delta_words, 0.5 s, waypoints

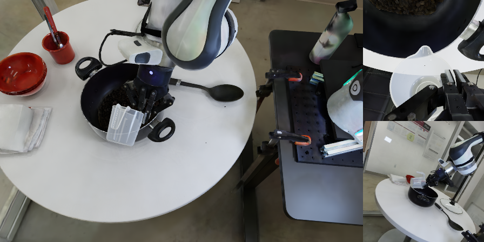R -96 606 315, -29 85 -45, 93 15 -32, 7. Camera 775, 0 89 45, 100 0 0

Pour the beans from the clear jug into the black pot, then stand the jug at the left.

R right 7 up 4 near 34 tipaway 23 ccw 2 tipright 3 close 7
